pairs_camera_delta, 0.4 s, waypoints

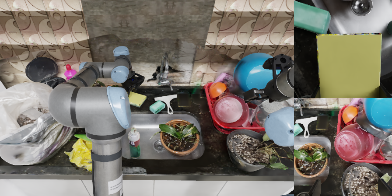R 408 9 750, -2 28 96, 100 -1 2, 88. L -91 3 1189, 11 74 67, -50 62 -60, 81. Camera 957, 0 -70 -72

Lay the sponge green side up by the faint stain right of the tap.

L: position x=-28 y=+19 z=-199 rotation rx=-3.1 ry=+18.4 rz=-15.9 grip=-40
